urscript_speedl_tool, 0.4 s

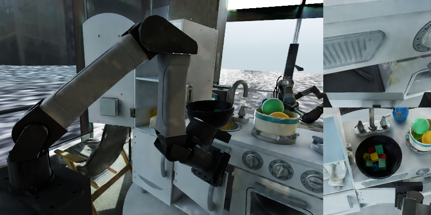R 180 363 525, 68 52 52, 61 0 -80, 42. Camera 683, 1 24 97, 100 -4 0

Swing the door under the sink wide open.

speedl(in_tool([-0.002, 0.000, 0.000, -0.01, -0.01, -0.01]), a=5)
rq_move(111)
